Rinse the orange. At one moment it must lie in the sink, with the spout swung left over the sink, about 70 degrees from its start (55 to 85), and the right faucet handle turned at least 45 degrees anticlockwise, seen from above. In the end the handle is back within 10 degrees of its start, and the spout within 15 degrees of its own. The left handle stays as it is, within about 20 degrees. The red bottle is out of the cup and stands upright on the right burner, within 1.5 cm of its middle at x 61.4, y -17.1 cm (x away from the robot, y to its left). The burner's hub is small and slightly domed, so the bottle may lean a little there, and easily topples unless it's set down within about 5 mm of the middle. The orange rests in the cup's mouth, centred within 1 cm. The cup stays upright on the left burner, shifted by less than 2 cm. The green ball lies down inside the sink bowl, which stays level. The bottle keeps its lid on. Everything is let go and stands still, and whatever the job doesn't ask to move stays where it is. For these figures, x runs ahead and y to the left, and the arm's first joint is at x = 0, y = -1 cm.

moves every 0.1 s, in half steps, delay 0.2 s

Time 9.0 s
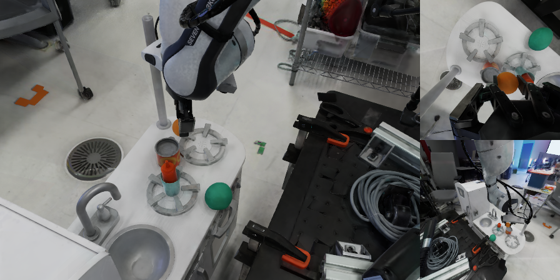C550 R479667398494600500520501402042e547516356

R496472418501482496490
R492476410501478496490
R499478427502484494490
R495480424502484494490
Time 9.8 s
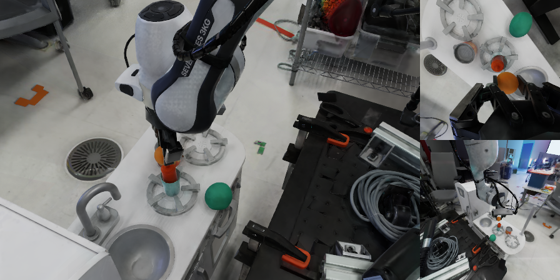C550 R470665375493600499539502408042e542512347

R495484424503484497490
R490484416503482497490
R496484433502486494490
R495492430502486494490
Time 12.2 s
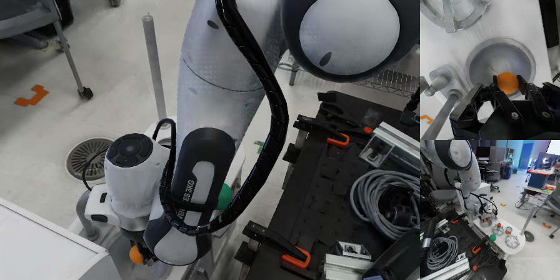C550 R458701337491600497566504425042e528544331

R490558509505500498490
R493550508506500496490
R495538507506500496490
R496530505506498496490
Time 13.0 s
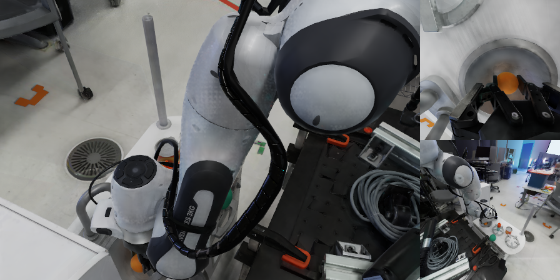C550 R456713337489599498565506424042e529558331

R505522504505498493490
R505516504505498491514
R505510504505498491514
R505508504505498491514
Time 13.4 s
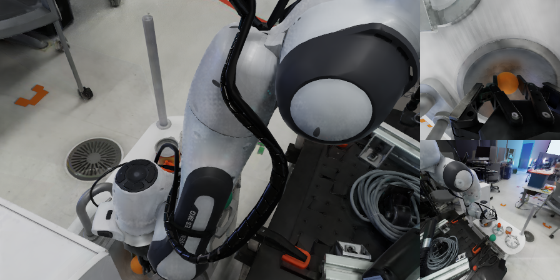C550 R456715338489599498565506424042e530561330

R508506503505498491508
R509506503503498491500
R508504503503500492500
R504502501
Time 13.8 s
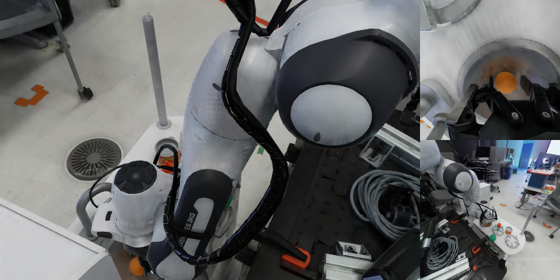C550 R456716338490600499566506425056e530562330

hold
hold
hold
hold
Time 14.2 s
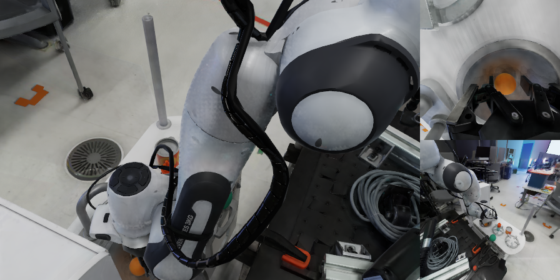C550 R456716338492600500567505426056e530562329

hold
hold
hold
hold
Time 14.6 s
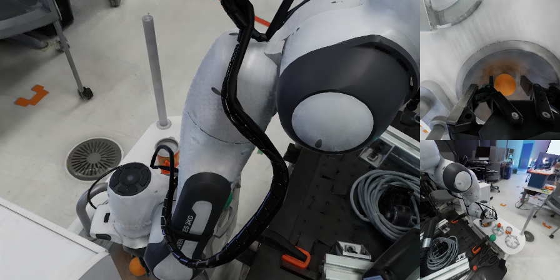C550 R457716338493600500566505425056e530562329

R501470498500498500500
R500442500503494499500
R500398500503492499500
R506360502501488496500
R511334504502486494493
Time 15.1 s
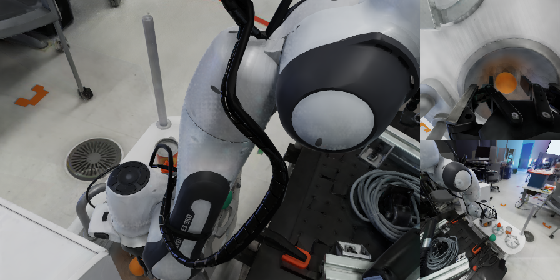C550 R455713338492600500566506425056e529557329

R521320507501484492493
R533362503501486492486
R538364507501484492492
R537362509501482492494
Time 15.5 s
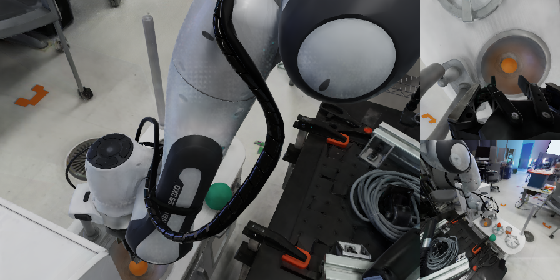C550 R450692339492600501568506427047e528541329

R529350519501480492491
R520338528499480491490
R496348547498478493480
R476366566498476495488
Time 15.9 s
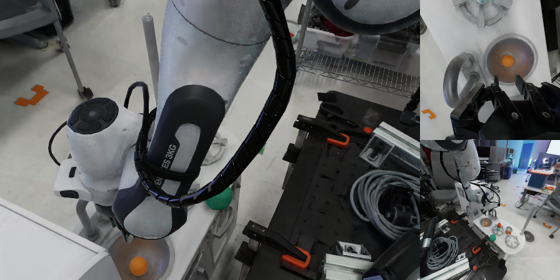C550 R450674342494600503571506430031e530525330

R467412575499478497481
R457452578499480497490
R450482575500482500492
R458500551500484500500
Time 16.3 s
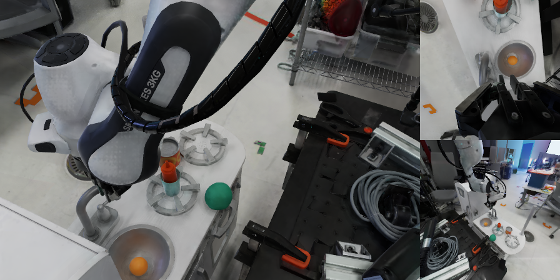C550 R445657353496600503576504435010e534517334

R452514551499484502492
R446524555497484501492
R439526563497484501493
R448552556497488501500
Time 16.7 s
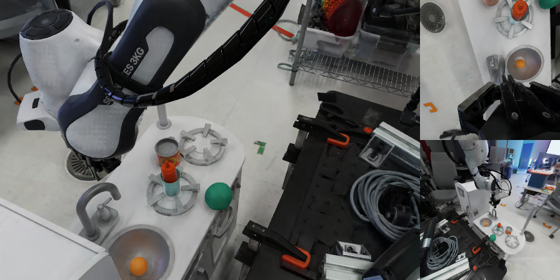C550 R439657360497600503579504438001e533522337

R462576542498490499500
R474580525498490499500
R498570499496492499499
R519554483496492499499
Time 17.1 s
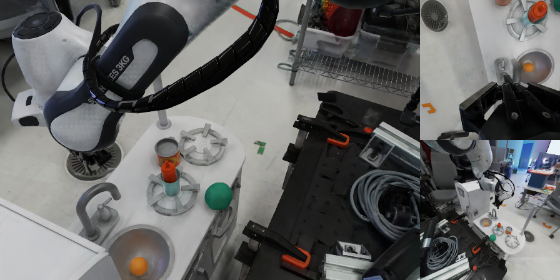C550 R434664366498600503580503440001e532533339

R536528464496492499499
R545508452497492501499
R545496435499494502499
R546486425
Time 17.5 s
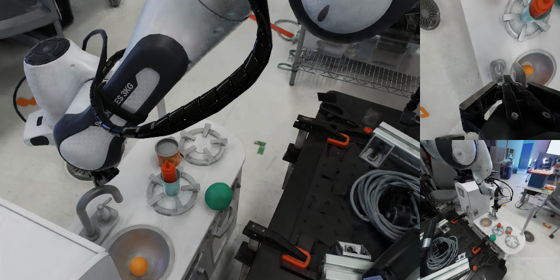C550 R437673362500600500581500441001e531538338

R537478426500496500499
R530474434
R521474459
R517478476
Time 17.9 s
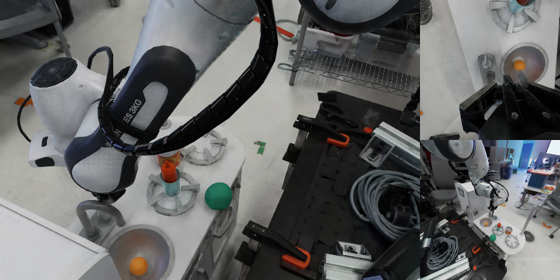C550 R441674351501600499581499442001e530534336

R513480492
R511484500
R510486514504498508514
R507488528503500514505
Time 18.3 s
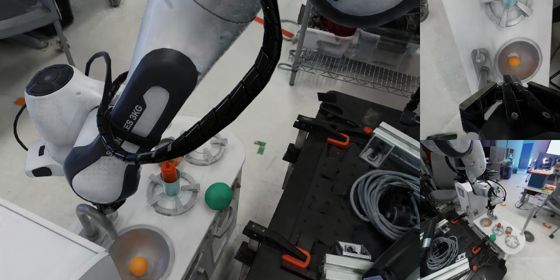C550 R442673348501600499581498442001e530532334

R507490551505504523513
R511490565505508527500
R514488556503506522508
R516488550501506522510
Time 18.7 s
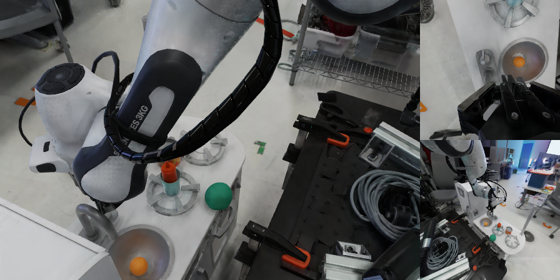C550 R441674353493600501579506439017e531532336

R511484540501504520510
R509484533501502520510
R509484529502502518500
R510484520502500513500
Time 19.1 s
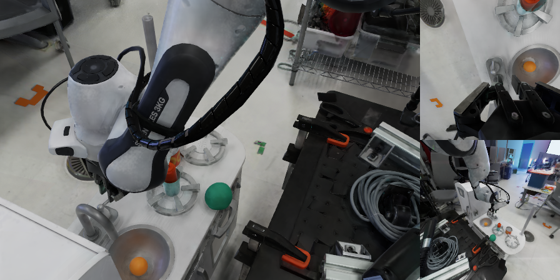C550 R441675361484599502575514436027e532532340

R510484519500498513505
R509486516500498513505
R508486518500498513500
R507488517500498513500
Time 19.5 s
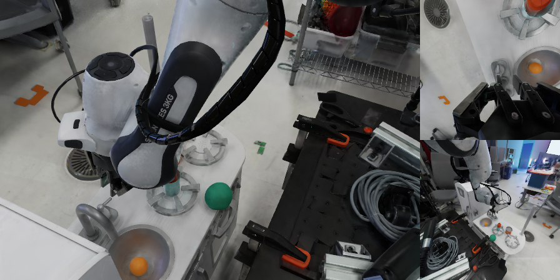C550 R441675364479598503573518434032e533532342

R506488513500498511500
R504488506501496509500
R504490499499496508500
R505490498500494506500
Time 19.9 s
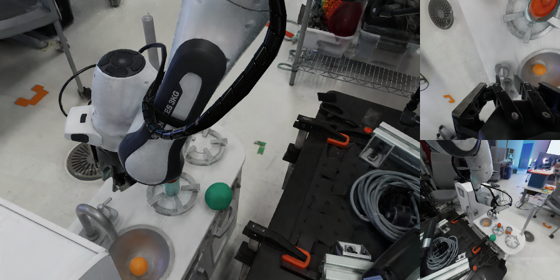C550 R442674367475597504571521433032e534532343

R505490498500494506500
R505490498500494506500
R507490498
R507492498
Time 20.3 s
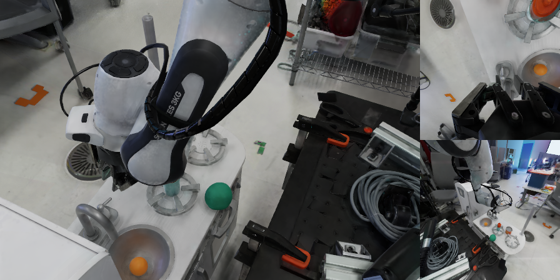C550 R441674367473596504571522434032e534532344

R505490498
R503490499
R501492498
R501496498
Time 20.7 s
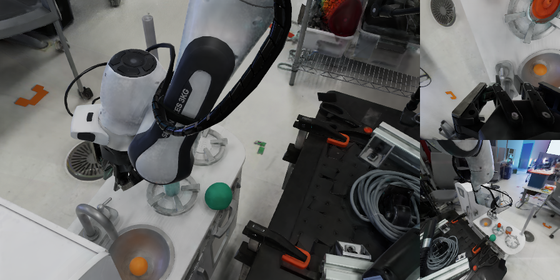C550 R442674367472596503571523434032e535531345

hold
hold
R500504500
hold
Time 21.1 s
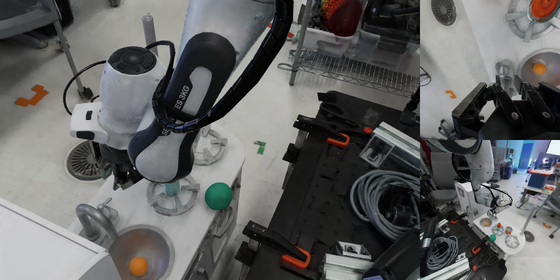C550 R442673366472596503572523435032e535531345

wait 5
R492522504
R488542504
R479570505
R472594507
R466600507
R464598506
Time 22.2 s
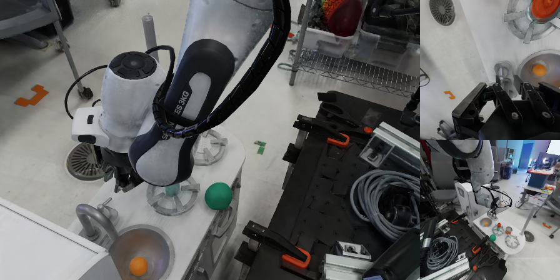C550 R442678367473596503572522435032e535536345

R462584505
R464572506
R462548512502494501500
R462530516504486499500
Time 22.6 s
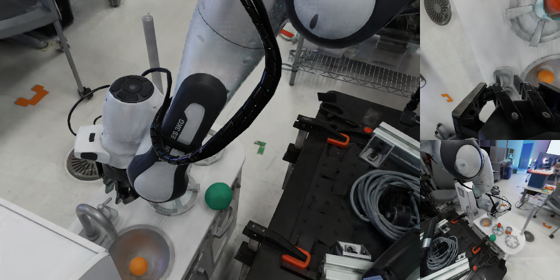C550 R440690367473596503573522435032e534547345

R459518519508476501500
R458512521511468500500
R462512516511460500500
R468514512511456498500
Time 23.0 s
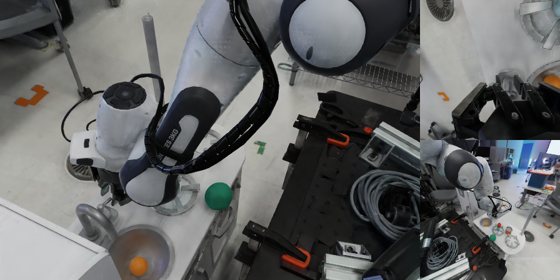C550 R435692369473596504579524444032e534554344

R471516509513454500500
R474516508513452500500
R475516506513452500500
R475514504513452500500
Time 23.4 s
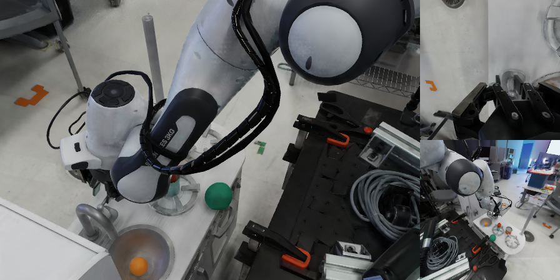C550 R432692369473596503590526466032e535558344

R479512505508468501500
R482512504508470501500
R482512502511466500500
R483512500511466500500
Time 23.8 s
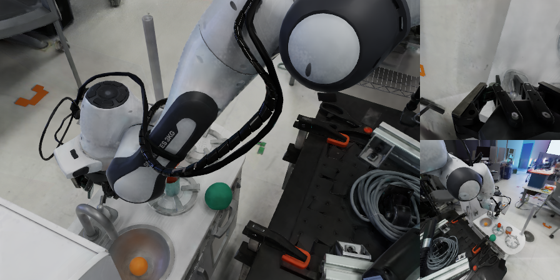C550 R429692369473596503595527488032e535561344

R485512501509470499500
R489512502504482499500
R492512506502492501500
R495512507
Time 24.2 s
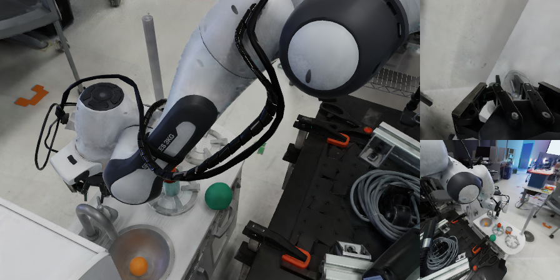C550 R427692368473596503596526505032e536563344

R497510508
R498510506
R498510506
R501510504
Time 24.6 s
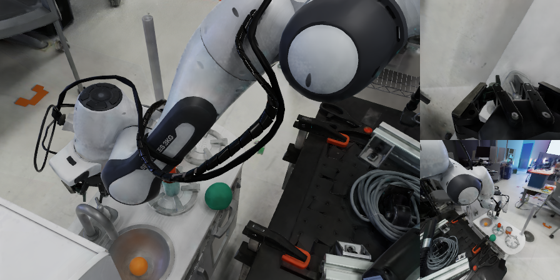C550 R426692368473596503596527506032e536564344

R501508504
R501504503
hold
hold
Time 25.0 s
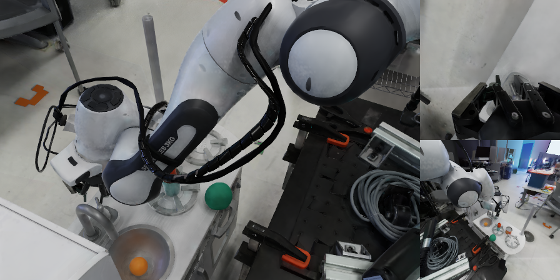C550 R427694369473596503596527506032e536566344

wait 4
R514498497498506499500
R527498497496514501500
R540498495491528501500
R548494496491538501500
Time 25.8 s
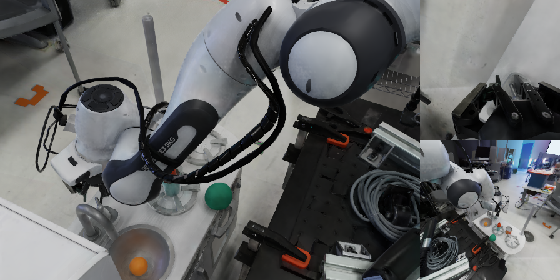C550 R427694368473596503596527504032e537566344

R540490500493532502500
R536486500491538501500
R532482499489544502500
R530482498487548502500
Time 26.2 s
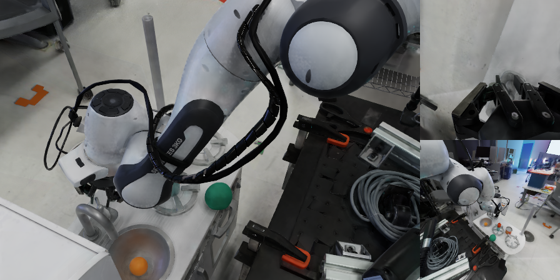C550 R431696368473596503596527489032e536563345

R531484496487548502500
R529486496489548500500
R528486493489548500500
R524486492491544501500
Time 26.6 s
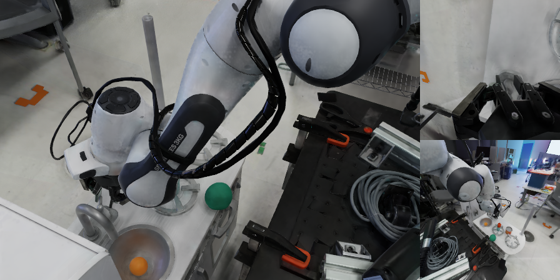C550 R434695368473596502591526467032e536560346

R522486493491540501500
R521486495493536502500
R520486499495532502500
R519486500496530501500
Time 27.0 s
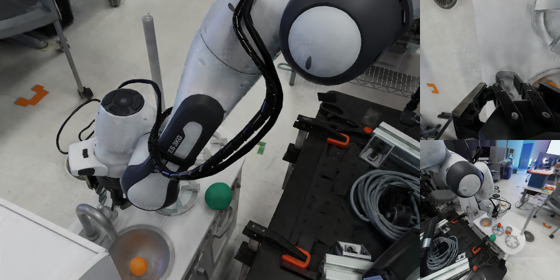C550 R436695366473596501583524450032e535557345

R517484500496528501500
R515484501497526501500
R515484501497524501500
R512484502499518502500
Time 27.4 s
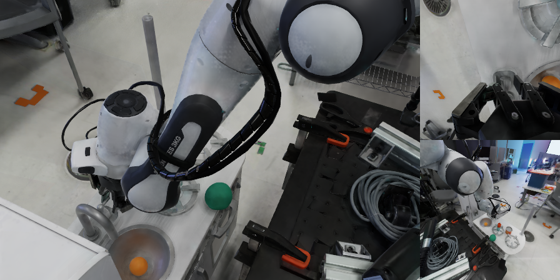C550 R437695365473596501577522441032e534556344

R511484504501514503500
R511486506501512503500
R510486508504510501500
R508486507504508501500
